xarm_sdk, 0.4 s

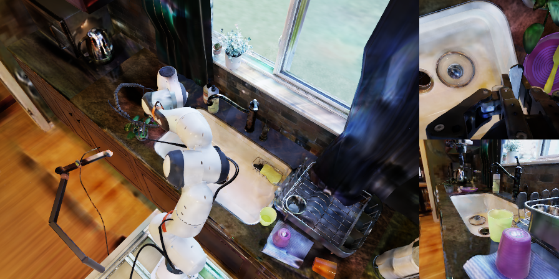R 423 497 214, -1 13 -99, 27 96 12, 14. Camera -128 -277 1429, 40 36 -84, 67 -74 0
arm.set_servo_cartesian([422.6, 497.3, 214.2, 173.1, -2.8, 164.5])
arm.set_gripper_position(136)

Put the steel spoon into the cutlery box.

arm.set_servo_cartesian([413.6, 349.9, 255.4, 184.4, -8.7, 180.5])
arm.set_gripper_position(3)
